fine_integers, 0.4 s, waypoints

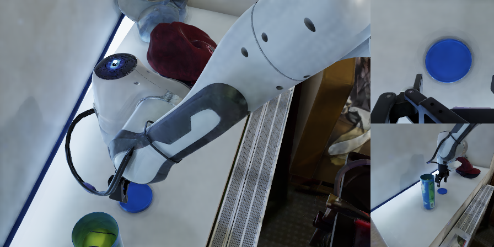R 637 31 66, 2 1 -100, -8 100 1, 88. Camera 349 439 848, 24 -60 -77, -93 -37 0
63715,3129,6631,-1277,31172,178,8780

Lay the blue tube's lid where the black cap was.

61807,2787,11998,-1284,31370,-4,8749
